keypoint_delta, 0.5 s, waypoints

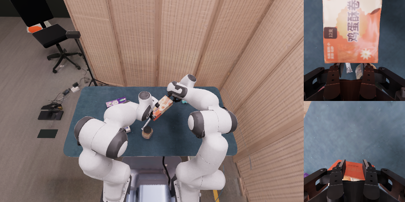R 186 1082 770, -32 94 12, 68 31 -66, 33. L 6 1088 602, 10 99 10, 72 -1 -70, 34. Camera 1243, 2 82 57, 100 -2 0

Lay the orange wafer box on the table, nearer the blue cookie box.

R565546500494499500500501494 L575541510503500504502499503
